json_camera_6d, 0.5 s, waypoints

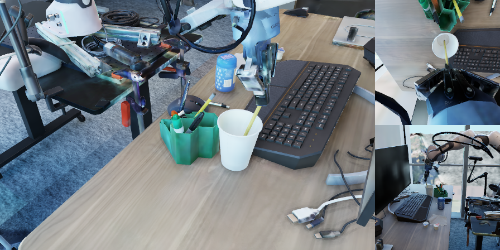R 135 -48 558, 21 83 52, 48 -55 68, 7. Camera 476, 0 -79 -61
{"arm": {"position": [0.135, -0.048, 0.558], "rotation": [-0.850, -0.110, 0.515, 0.485, -0.546, 0.684], "gripper": 0.007}}

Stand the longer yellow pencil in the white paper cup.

{"arm": {"position": [0.140, -0.044, 0.553], "rotation": [-0.846, -0.086, 0.526, 0.484, -0.536, 0.691], "gripper": 0.000}}
